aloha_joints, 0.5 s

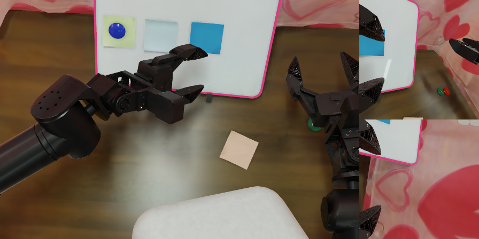R joints 21 -9 -6 -137 -8 38 8, 478 -236 223, 94 14 -30, 16 -99 2, 92. L joints -26 48 -51 -120 -8 21 -33, 438 -1 173, 38 -73 -57, -80 5 -59, 68. Camera 161 35 1122, 17 1 -99, 6 -100 0
[-0.449, 0.841, -0.885, -2.090, -0.145, 0.359, -0.579, 0.74, 0.369, -0.156, -0.096, -2.391, -0.148, 0.655, 0.144, 1.00]

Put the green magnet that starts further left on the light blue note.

[-0.340, 0.934, -0.877, -2.317, -0.106, 0.554, -0.579, 0.74, 0.369, -0.156, -0.096, -2.391, -0.148, 0.655, 0.144, 1.00]
